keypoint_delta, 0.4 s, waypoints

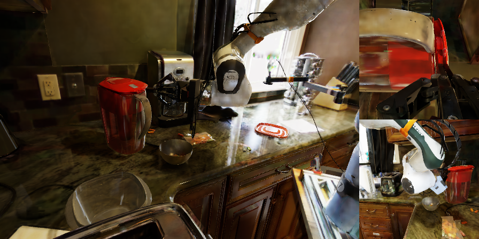R -100 166 689, -99 0 10, 0 -100 0, 0. Camera 413, 1 37 93, 100 -4 0

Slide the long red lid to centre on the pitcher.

R521493497501505500501496500
